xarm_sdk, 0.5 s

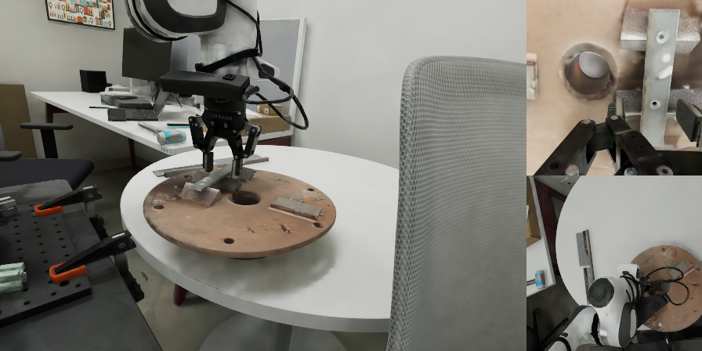R 404 -36 113, -1 0 -100, -56 83 1, 49. Camera 150 -499 298, 57 75 -34, 81 -58 9
arm.set_servo_cartesian([404.0, -36.0, 112.7, 179.6, -0.3, -145.8])
arm.set_gripper_position(492)

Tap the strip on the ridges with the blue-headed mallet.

arm.set_servo_cartesian([407.9, -12.0, 167.7, 180.0, 0.7, -143.6])
arm.set_gripper_position(490)
